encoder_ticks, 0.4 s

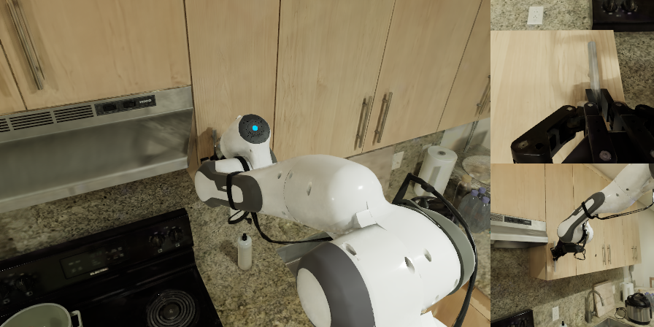R joints -1 -9 -1 -127 4 165 -3, 667 -26 724, 73 -2 -69, 2 100 0, 13. Camera -134 267 1282, 75 -36 -55, -44 -90 0
2033,1941,2038,606,2088,3920,2016,13

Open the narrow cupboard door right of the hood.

2069,1895,1996,565,2189,3906,1881,0
